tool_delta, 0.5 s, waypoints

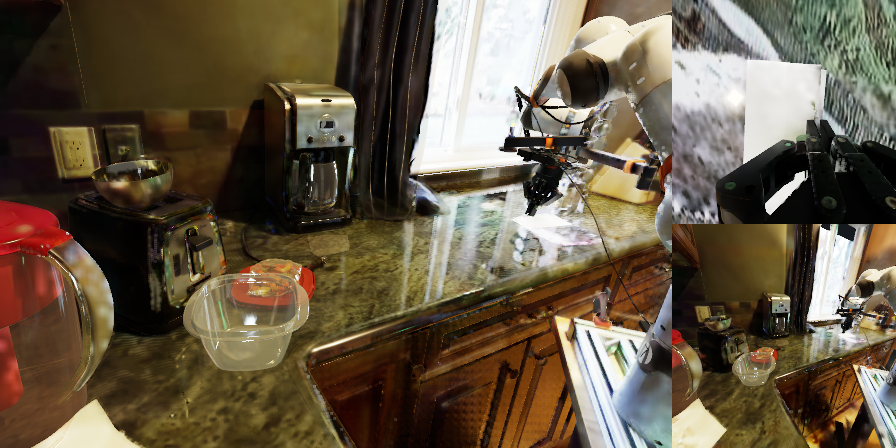R 618 383 1104, -26 96 -9, -38 -2 93, 9. Camera 409, 2 38 93, 100 -5 0

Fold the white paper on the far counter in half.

R516501447501500500526
